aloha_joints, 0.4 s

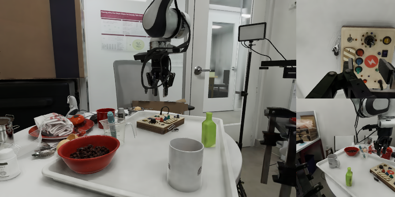R joints 6 37 -24 -110 21 142 74, 593 -184 166, -1 0 -100, 97 -24 -1, 42. Camera 337 519 276, 40 -90 -17, -91 -41 0
[0.106, 0.638, -0.419, -1.921, 0.371, 2.482, 1.285, 0.50]

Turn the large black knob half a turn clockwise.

[0.104, 0.645, -0.417, -1.912, 0.373, 2.479, 1.283, 0.49]
